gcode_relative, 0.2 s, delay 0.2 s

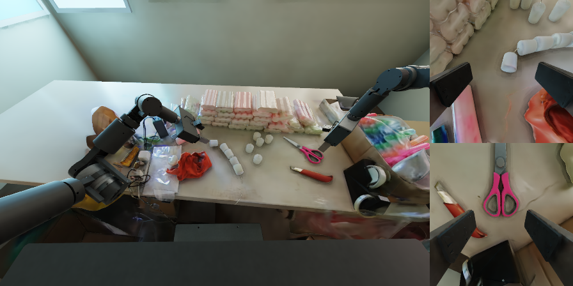R 522 -490 103, 0 0 -100, 66 -75 0, 63. L 610 63 89, 18 -61 -77, -96 -27 0, 86. Base. Head 0 52. Camera 150 1 613, 61 1 -79, -1 -100 -2

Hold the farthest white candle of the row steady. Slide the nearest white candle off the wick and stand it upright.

T1 G91 G1 X0.0 Y0.0 Z0.0 A0.0 B0.0 C0.0 S61.2
T2 G91 G1 X0.3 Y-0.5 Z0.7 A0.0 B-0.2 C0.0 S86.0
